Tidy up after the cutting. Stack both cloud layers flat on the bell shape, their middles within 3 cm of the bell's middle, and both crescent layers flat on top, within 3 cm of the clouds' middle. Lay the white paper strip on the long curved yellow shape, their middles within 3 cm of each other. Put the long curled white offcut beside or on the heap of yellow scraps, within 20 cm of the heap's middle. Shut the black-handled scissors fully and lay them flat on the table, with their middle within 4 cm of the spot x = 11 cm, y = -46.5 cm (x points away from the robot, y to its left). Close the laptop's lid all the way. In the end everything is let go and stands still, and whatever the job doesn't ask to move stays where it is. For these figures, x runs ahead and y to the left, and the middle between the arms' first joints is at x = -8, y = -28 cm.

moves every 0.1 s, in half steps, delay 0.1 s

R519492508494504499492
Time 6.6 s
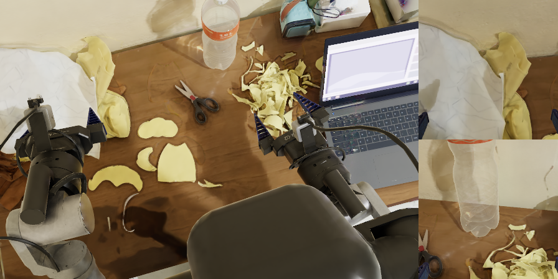C580 R536754319453527584588501548104e597704206 L424727307484560579598500520104e451720202

R538484514488508498492
R578466528479518494475
R608456538469526492479
R621442547467528491468
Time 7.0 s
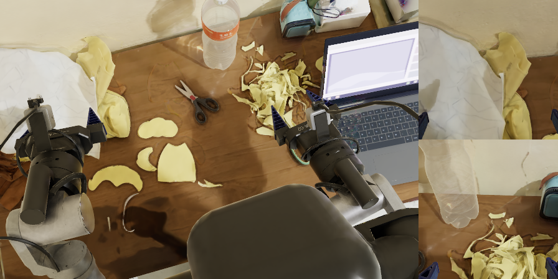C580 R551751324465543583593505536078e602702209 L424727307484560579598500520104e451720202

R621438549465526491478
R620436551467526489467
R622436553469528490478
R620440551467528489468
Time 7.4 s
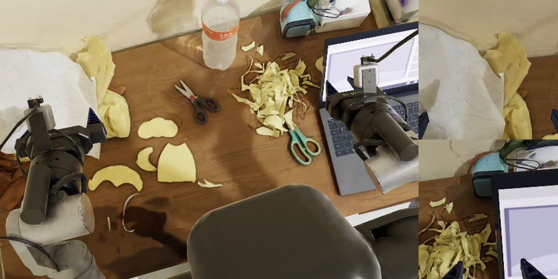C580 R573742331482564575598507518043e612699222 L424727307484560579598500520104e451720202

R622442551467526489479
R605450546473522490478
R588460538477520493488
R556474524484514497488
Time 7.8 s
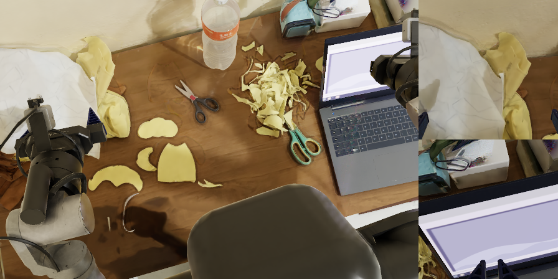C580 R595732340498580559600502500009e622691244 L424727307484560579598500520104e451720202

R538482516493510496495
R515494505496504499500
R505496503
hold
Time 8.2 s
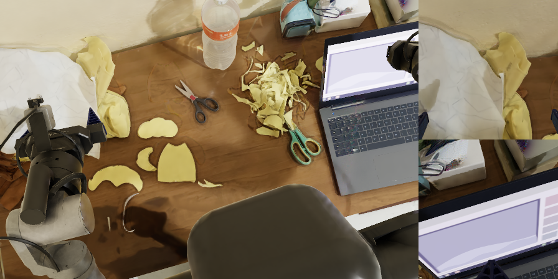C580 R601729342503584555600501494000e624687251 L424727307484560579598500520104e451720202

hold
hold
R503506517494496499500
R504512531488492498500
R509526565476484497500
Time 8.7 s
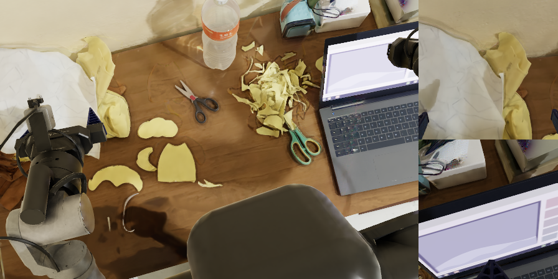C580 R602730344502585552600500496000e623685256 L424727307484560579598500520104e451720202

R512538592464478499500
R516542599462480498500
R514548593462480498500
R509560567474488499500
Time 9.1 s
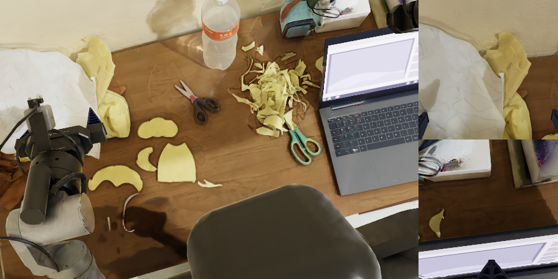C580 R604738361497595531599499513000e615677279 L424727307484560579598500520104e451720202

R502574549486496499500e408484579
R497576526494502501500
R500570512
R499548506
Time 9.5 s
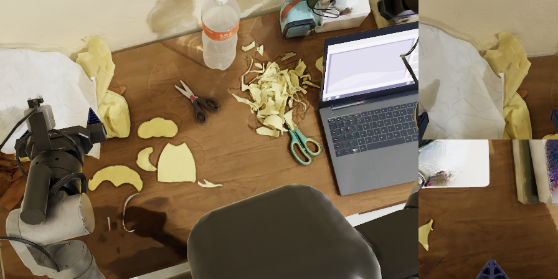C580 R604752370496597523599500517000e599674294 L424727307484560579598500520104e451720202

R498530502
R502508488
R504496468
R514476452
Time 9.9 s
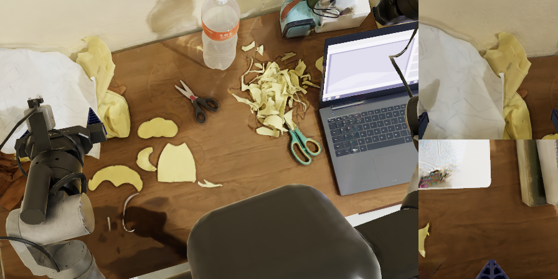C580 R604756369496597523599501516000e598676293 L424727307484560579598500520104e451720202

R514466440
R521464427
R520466420
R525470407
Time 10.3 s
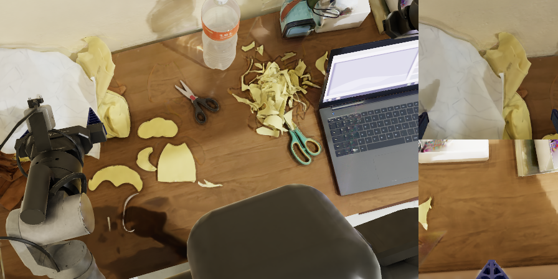C580 R607748356495597523599501516000e615678278 L424727307484560579598500520104e451720202

R525476397
R529490388
R530502384
R528518383
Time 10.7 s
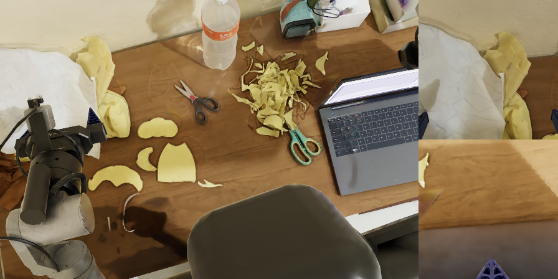C580 R611744338496597523599501516000e625676262 L424727307484560579598500520104e451720202

R526528385
R525544389
R524554391
R523566399
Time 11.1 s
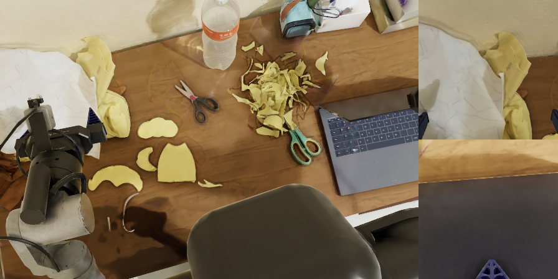C580 R617750316496597523599500517000e630678241 L424727307484560579598500520104e451720202

R521572408
R517584418
R515592426
R510588443
